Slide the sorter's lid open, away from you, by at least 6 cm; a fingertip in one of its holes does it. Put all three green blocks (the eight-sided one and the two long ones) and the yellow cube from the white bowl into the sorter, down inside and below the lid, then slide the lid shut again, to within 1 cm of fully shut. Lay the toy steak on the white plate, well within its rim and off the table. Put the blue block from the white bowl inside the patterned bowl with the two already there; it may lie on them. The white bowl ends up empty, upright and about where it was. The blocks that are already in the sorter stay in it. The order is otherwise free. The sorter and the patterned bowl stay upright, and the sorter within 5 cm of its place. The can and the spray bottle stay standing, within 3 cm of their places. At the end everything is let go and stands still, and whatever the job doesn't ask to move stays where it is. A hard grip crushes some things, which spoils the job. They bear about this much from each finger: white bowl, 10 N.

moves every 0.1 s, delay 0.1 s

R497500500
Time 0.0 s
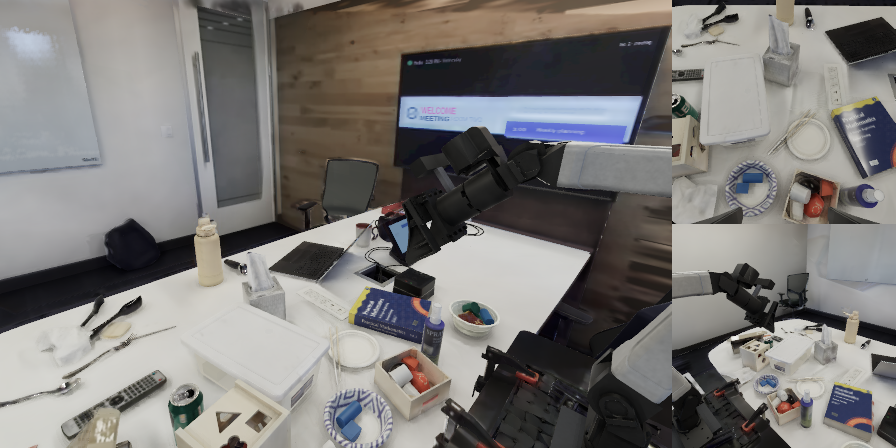C520 R542566394445567550566499575073

R487502500499498499500
R474505500497497498500
R457512498495495496500
R444522494493494494500
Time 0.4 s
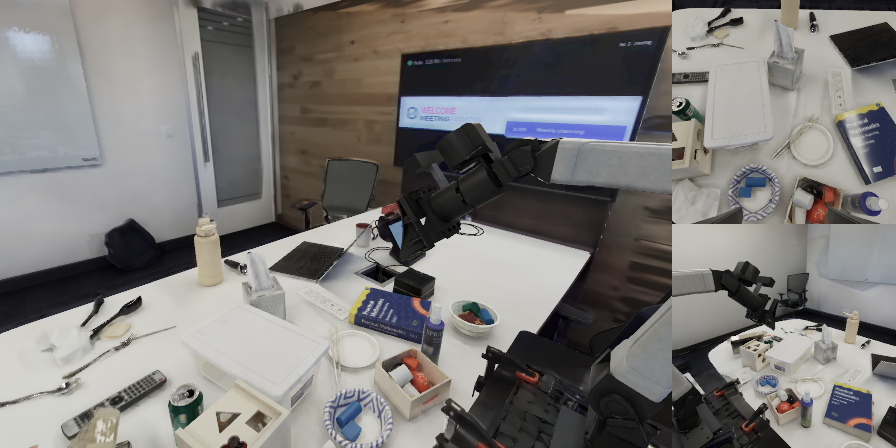C520 R537564394443567548564500577073

R434530488492493493500
R427537482491493492500
R423544474492493492500
R422551466492494491500
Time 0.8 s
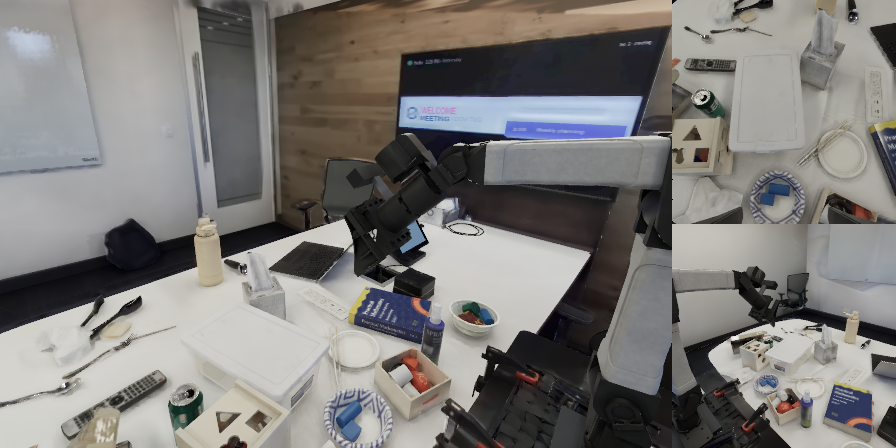C520 R514572389442573536554501584073

R426558459493494490500
R432562454494495490500
R442565452495495490500
R453564452496496490500
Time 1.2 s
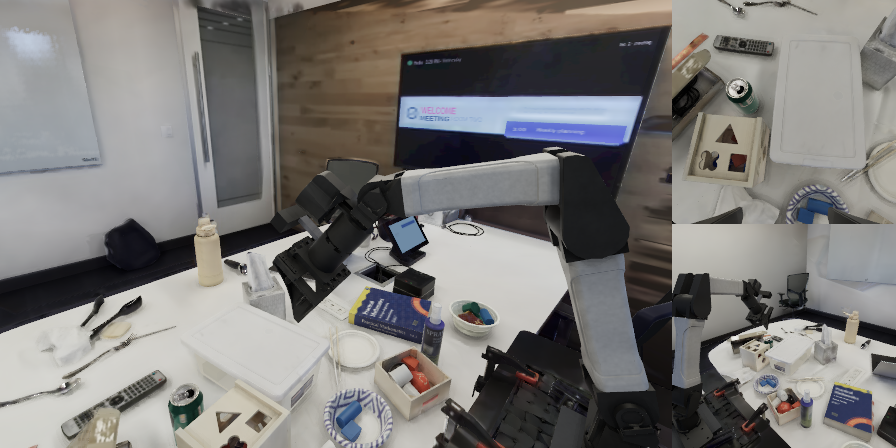C520 R487589375445580525544503590073

R464559457497498491500
R475549466498499492500
R487536478499501494500
R496523491499502495500
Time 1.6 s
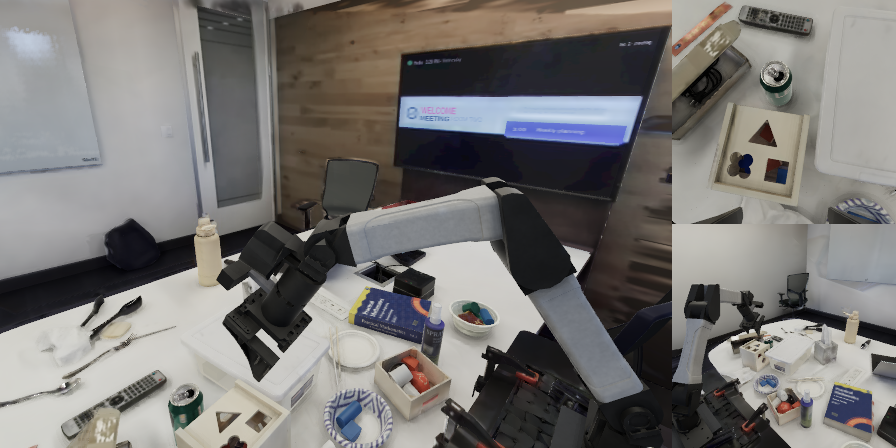C520 R474604360450584518538503592073

R501515499500503496500
R502513501500503497500
R503515501500502496500
R504516500500502496500
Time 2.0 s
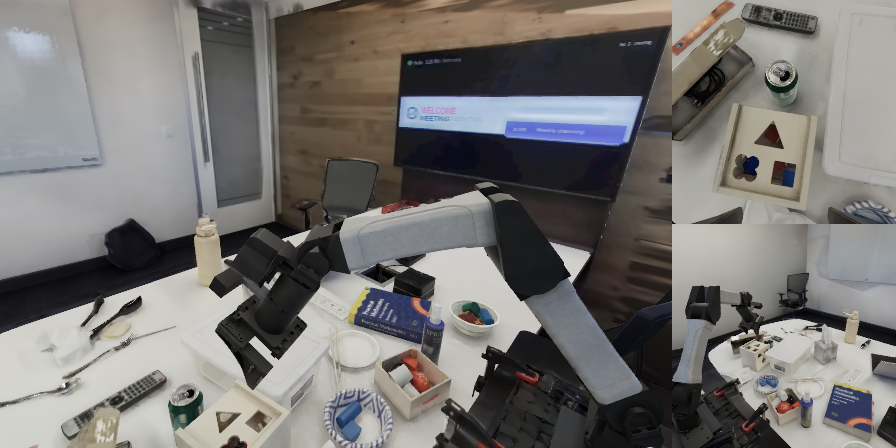C520 R473605359450584519539503592073

R504516500500502496500
R504515500500501496500
R503512499499501497500
R503507499
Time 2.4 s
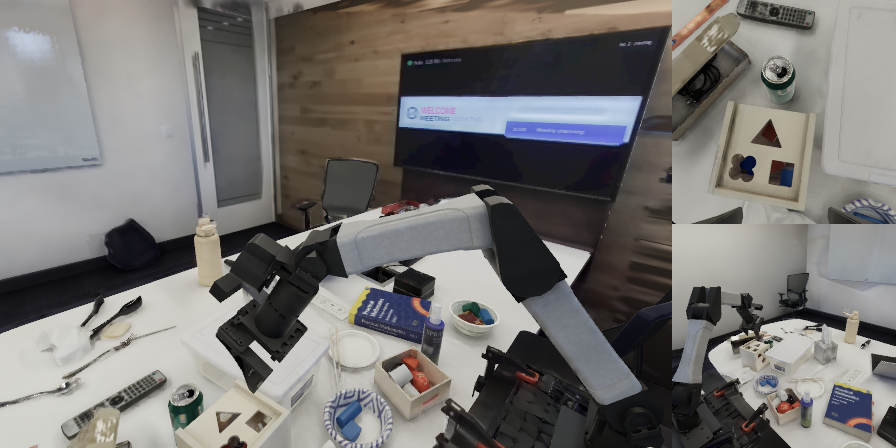C520 R473608359452585519540502592073

R502502499
hold
hold
R498511499500500499460
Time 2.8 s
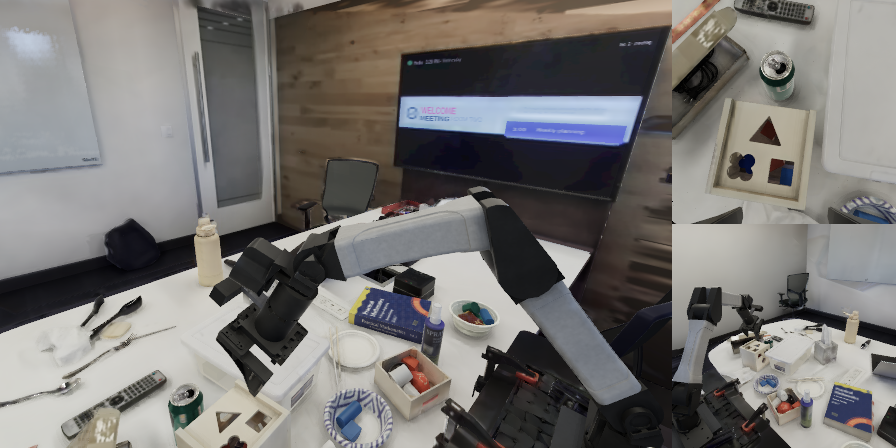C520 R474609359452586519541502591073

R495522500500500499460
R492533499499500499460
R489538498498499498464
R491539497498499498485
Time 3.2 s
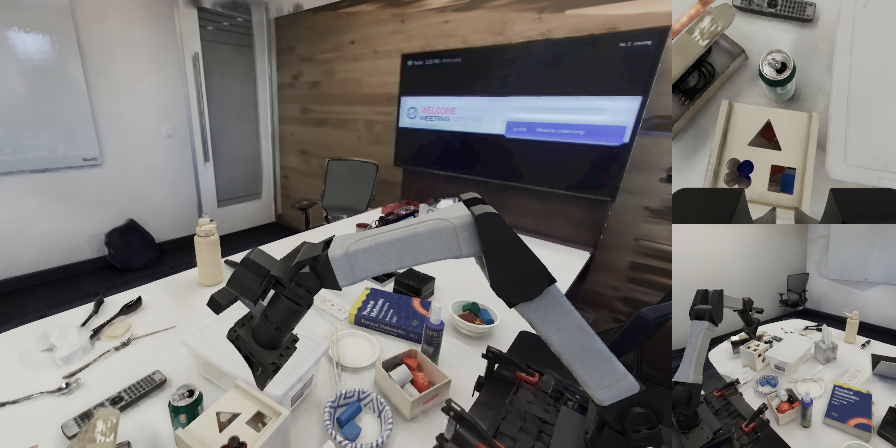C520 R472615360453586519541502591008

R488535497
R487529498
R489527498
R491526499
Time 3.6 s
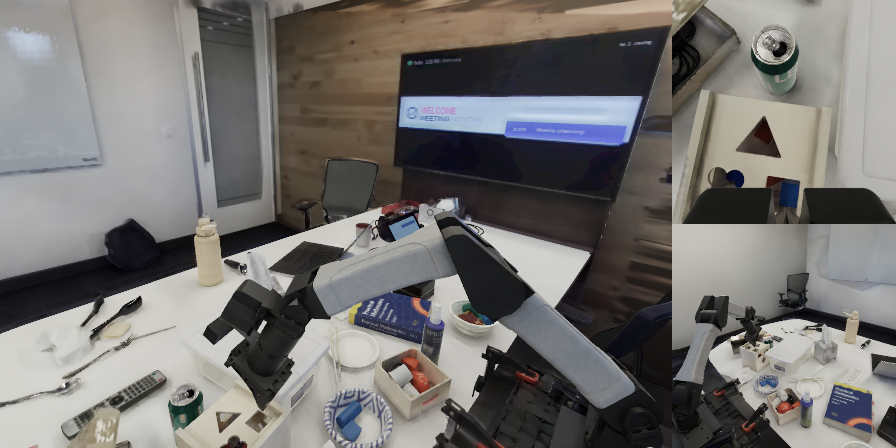C520 R470628360455587519541501591000

R495527498499499499500
R497530499500499499500
R494529501
R490519503502499502500
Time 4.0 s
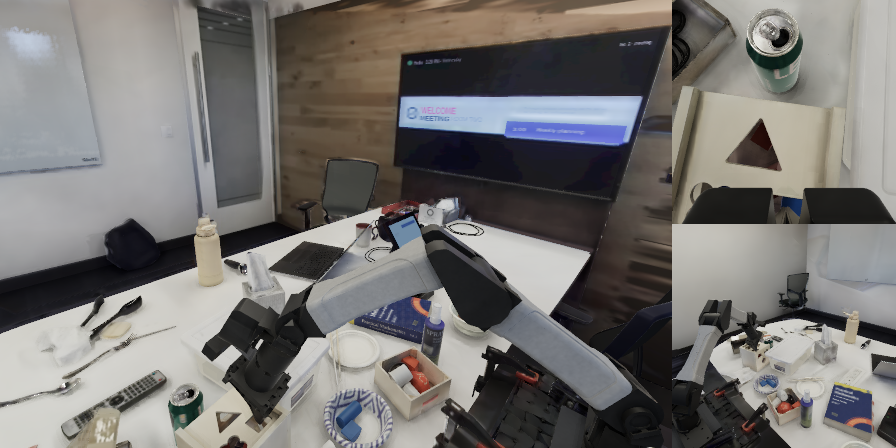C520 R469636360455587519541501591000

R489512505503499503500
R480503511507499507500
R473500515510499510500
R471499518511498510500
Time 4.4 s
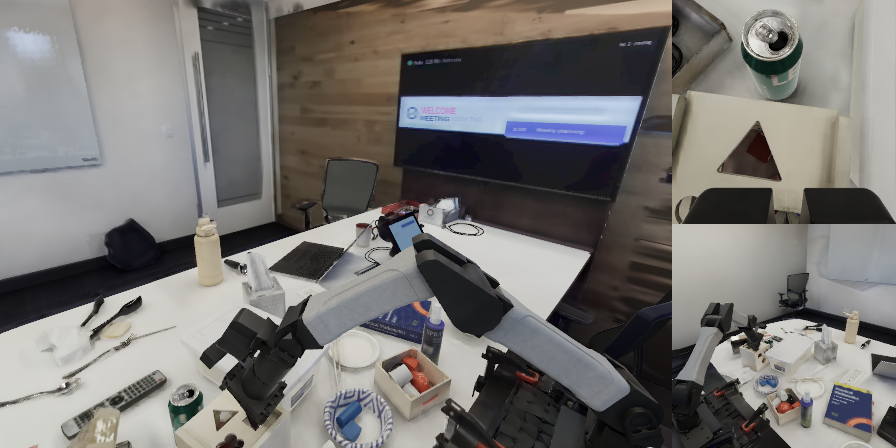C520 R465640362451585522542500591000

R472498518512498510500
R474496518512498509500
R477495518512498507500
R487484512508498500500
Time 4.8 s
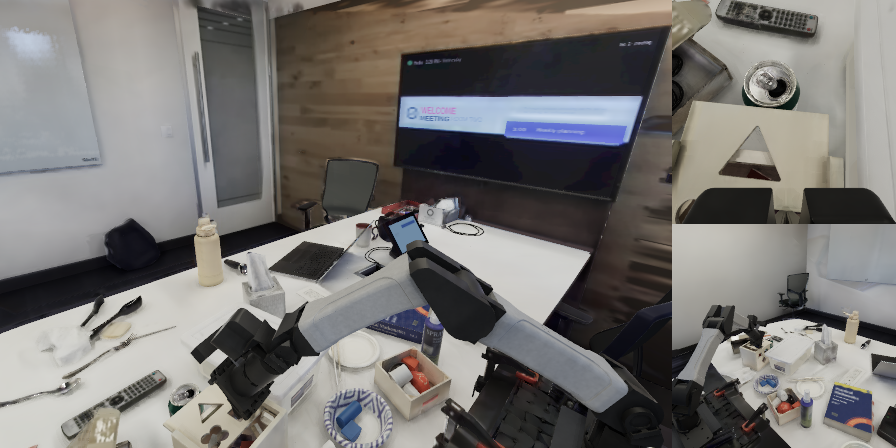C520 R456639366442576529542497591000

R495472507505499495500
R503461501501499492500
R503455496497499494500
R508467486491499494500
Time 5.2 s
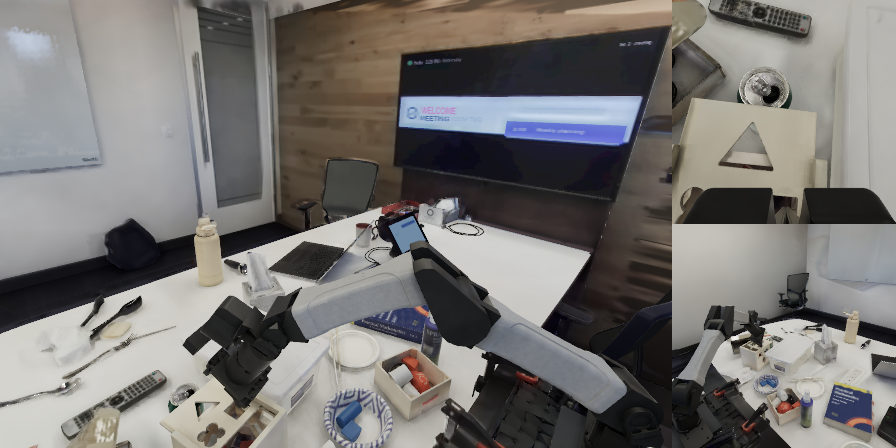C520 R458633368451581531541491591000

R511478477486499494500
R514493469481499494500
R513503464478499494500
R510515467480499495500
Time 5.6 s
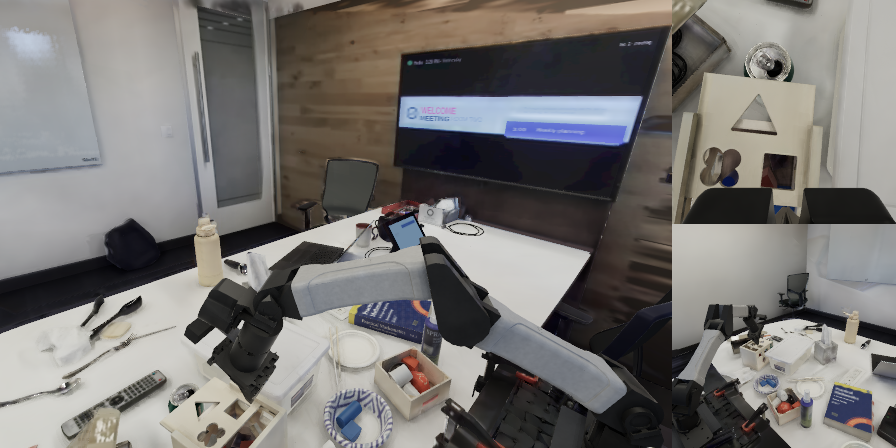C520 R466627362462590521541496591000

R504524471482499496500
R500533480488499497500
R499539488492499498500
R488529499499499503500
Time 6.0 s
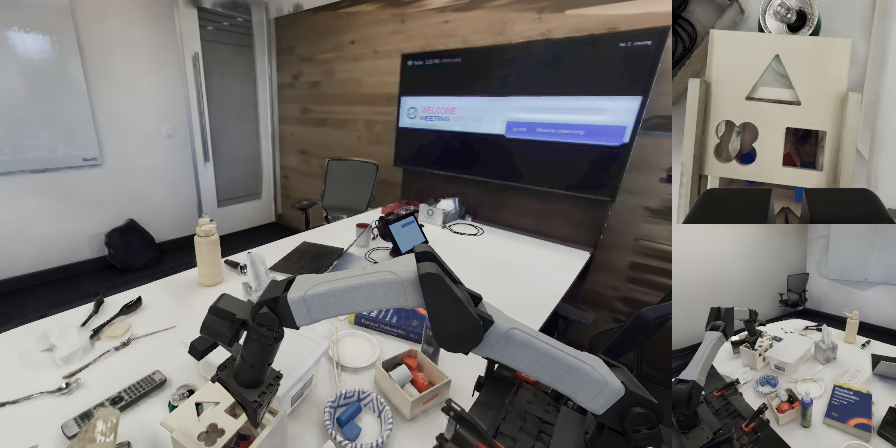C520 R468635356467594508541506591000

R479516507504500508500
R472506514508500512500
R467501519511500514500
R468500522514500514500
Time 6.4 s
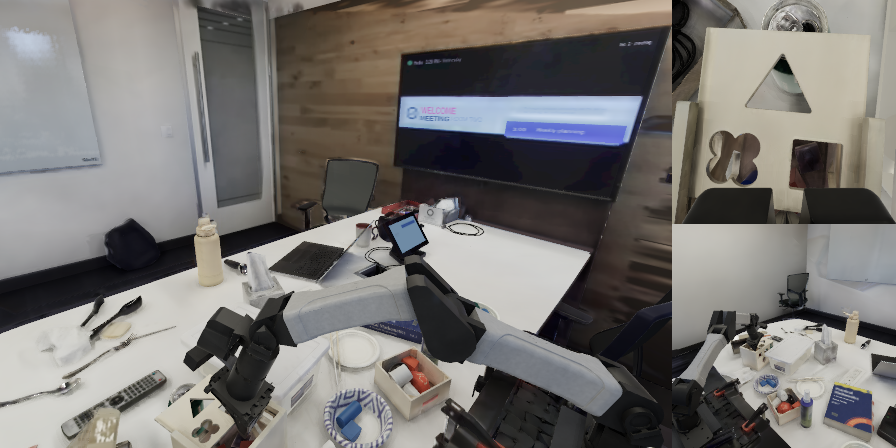C520 R461640358458590511541508591000

R469501524515500513500
R478499520513499509500
R487498514510499505500
R495486509506499503500
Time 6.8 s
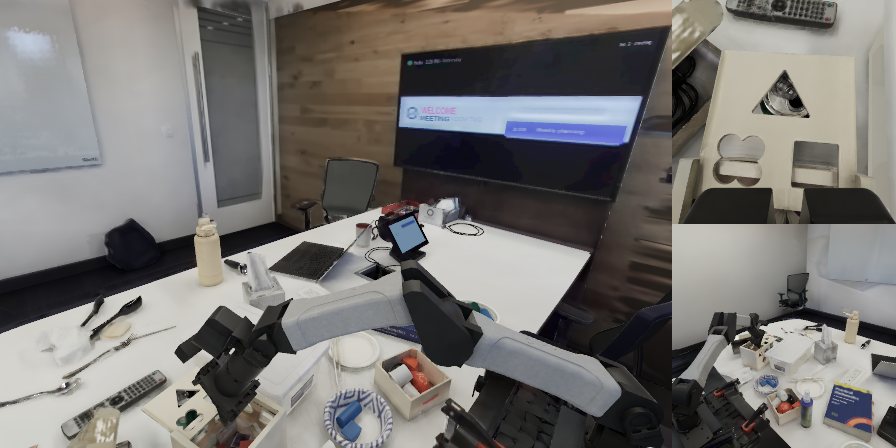C520 R452640363446581521541503591000

R500474505503499501500
R505464499502499499528
R508452494501499499528
R502436491501499502540
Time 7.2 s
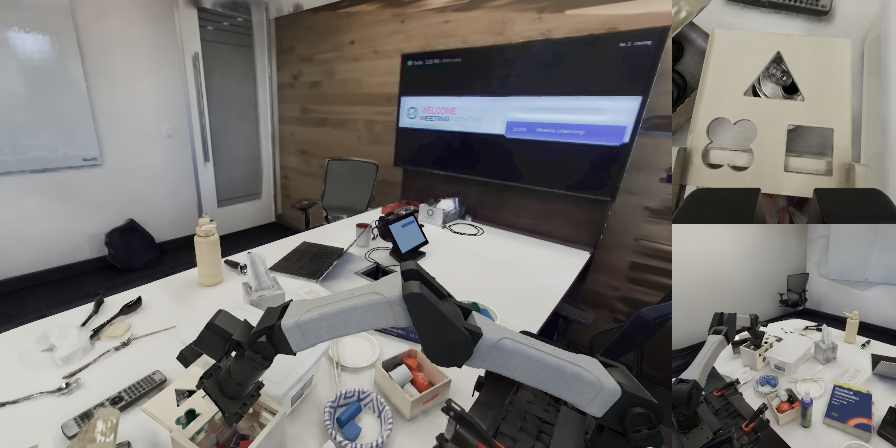C520 R456642363452585522542499591017

R499424488501499505528
R497428486501499506518
R497438486500499506500
R499450488500500505500
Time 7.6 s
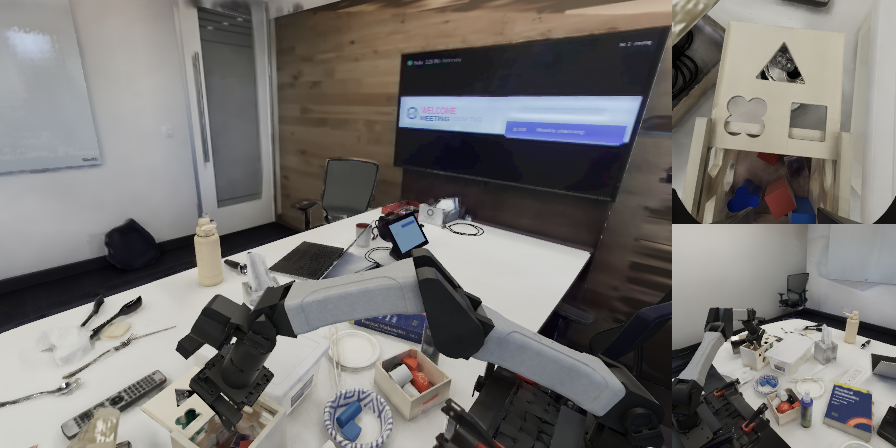C520 R461631359457588521540497591054

R499459490500500504500
R499463492500500504500
R498463494500500505500
R495461495500500506500
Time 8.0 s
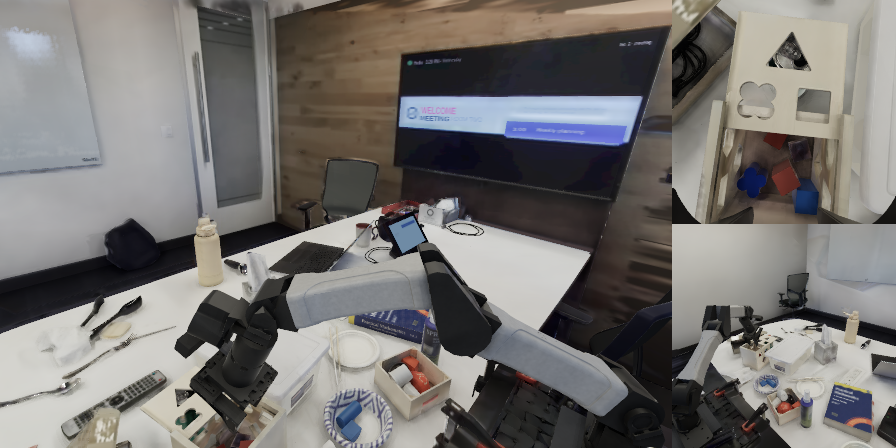C520 R464628356461590520540497592054

R497460494500500506500
R497461494500500506500
R497462493500500506500
R497466495500500505500
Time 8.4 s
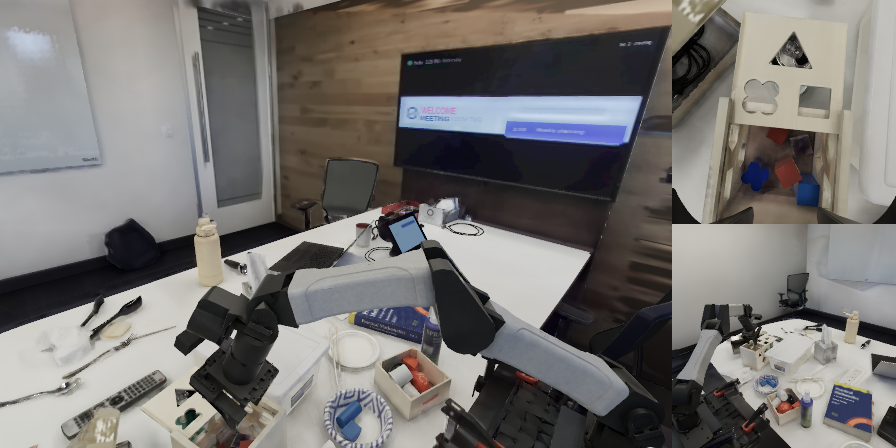C520 R464625354461590520541497591054

R497471497500500505500
R496474499500499505500
R495474499501499505500
R495474499501499505500
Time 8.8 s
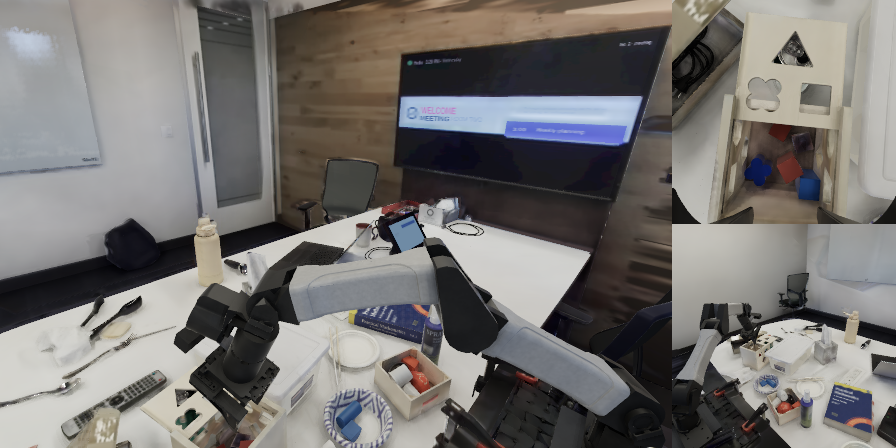C520 R465624354462590520541497591054

R495473499501499506500
R495475499501499505500
R496480499500499504500
R498492499
R499503500
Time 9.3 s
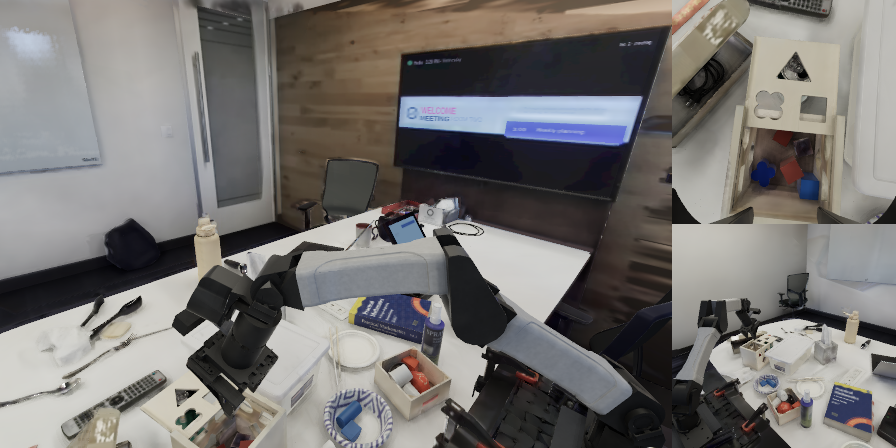C520 R464616353457588520541499591054

R500505500
R500505500
R500505500
R500505500
R500505500
R500504500
R500504499
R500504500
R500504500
R500504504
R501505517501502499500
R502507537501504498500
R506509560501506498500
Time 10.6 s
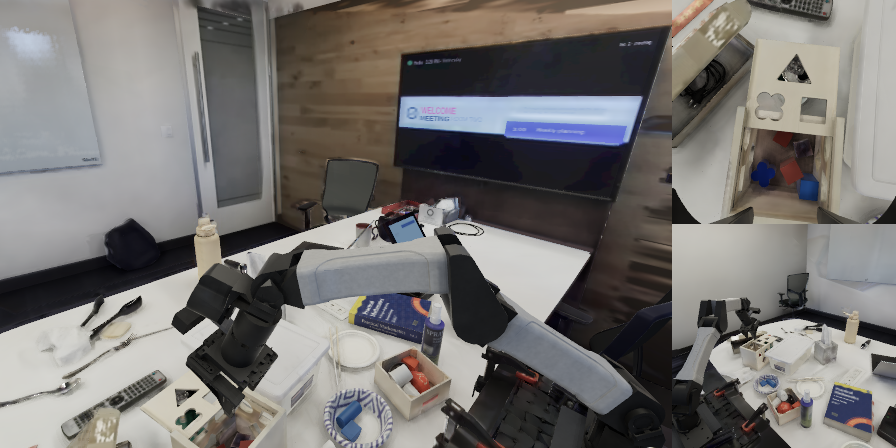C520 R463616354456588520540499592054

R515515587501509496500
R526520608502510494500
R536523619502511494500
R548523624501510494500
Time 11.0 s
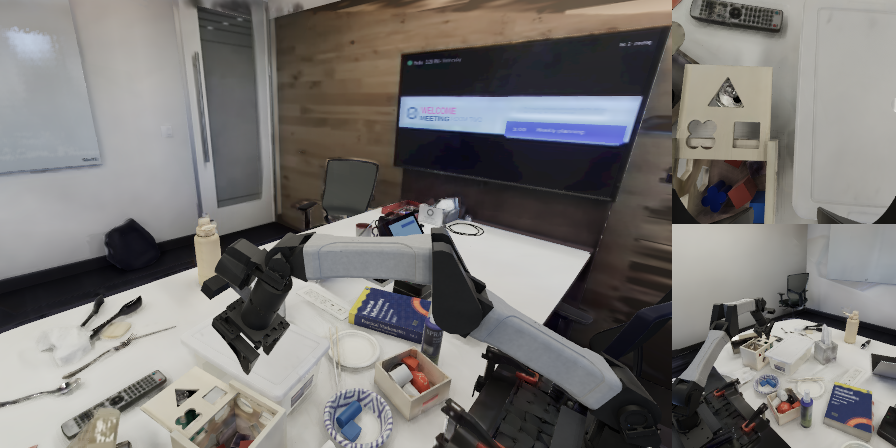C520 R467617381459588526549497587054

R562523626501510494500
R576523627501510494500
R556519583500505495500
R566520580499505495500
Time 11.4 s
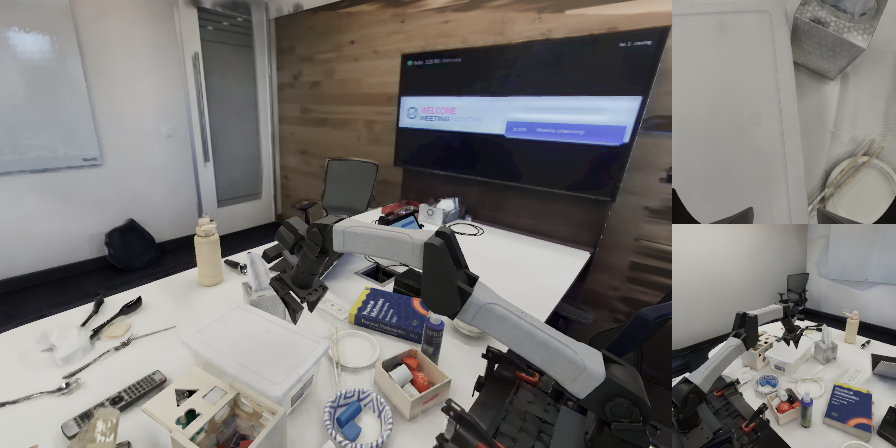C520 R487621424468589533562493578054

R581522582499506495500
R605525589498507495500
R585522567498506496500
R601525565499508495500
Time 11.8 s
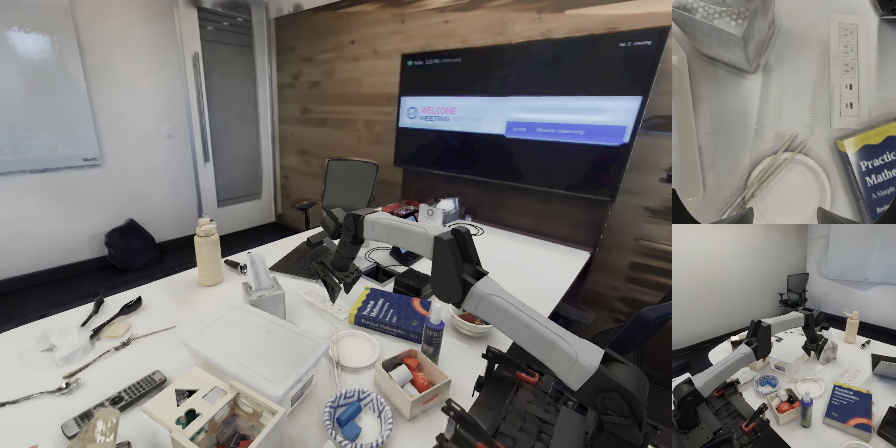C520 R512625452473589536569492572054

R613524555498508495500
R624513548499507496500
R633497547502509498500
R595482535504506499500
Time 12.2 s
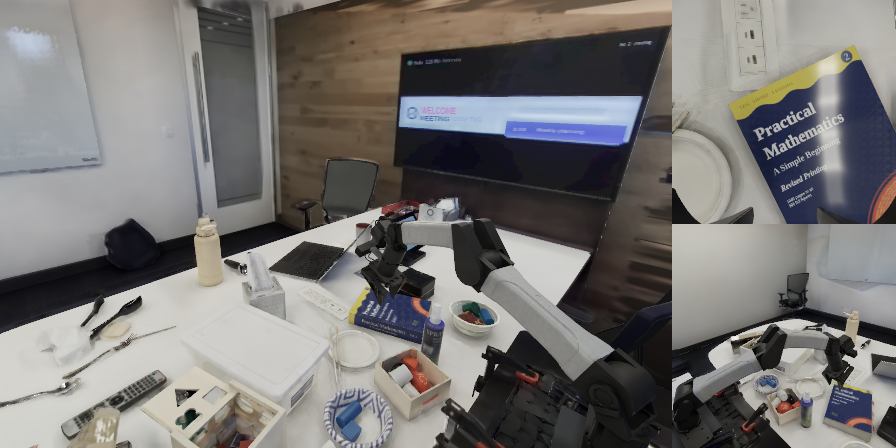C520 R550640470483592534577491563054

R590482525504505499500
R584487515504504499500
R588494506502503499500
R592497500501505499500
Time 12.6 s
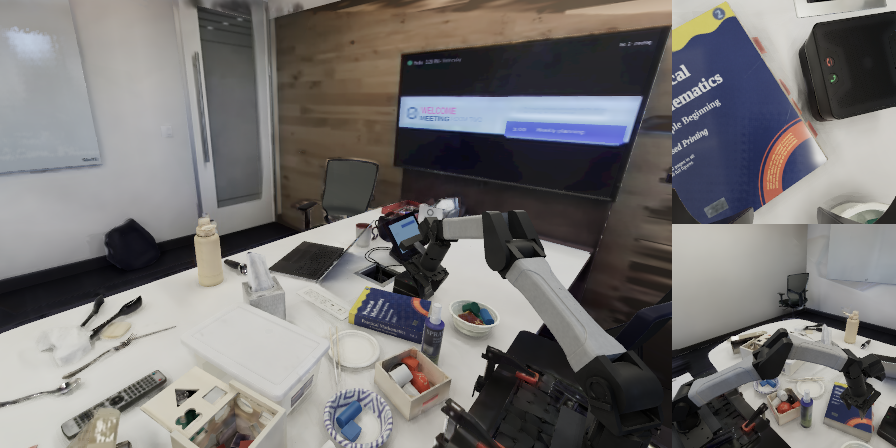C520 R583640479488592538582488555054

R587496498501506499500
R566492496502504499500
R537487498
R513483500
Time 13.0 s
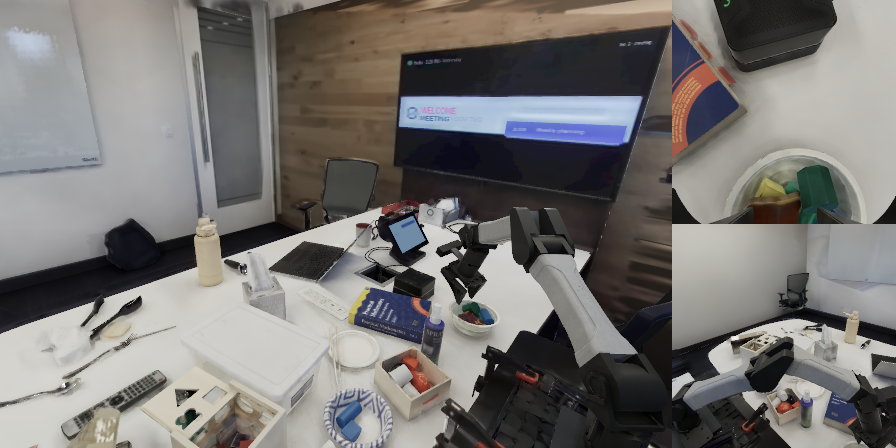C520 R611644478492592538587488548054

R499482502503498501500
R498483502
R499484501
R499484501
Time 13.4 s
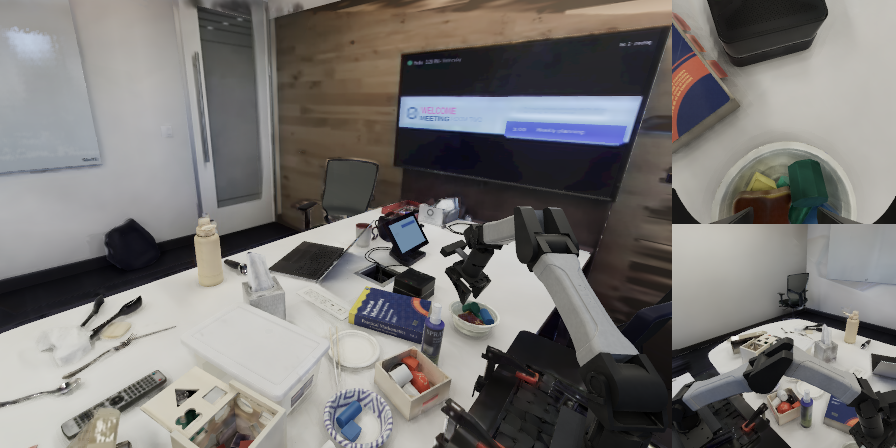C520 R613644478491592538586488549054

R499484501
R500485502
R500490501
R499498499
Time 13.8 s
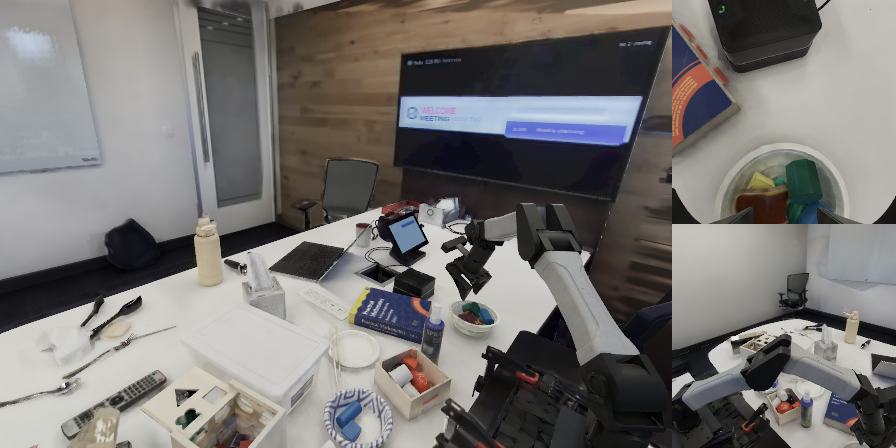C520 R613639478491591540586487549054

R500504498
R500506497
R500505498
R500505498
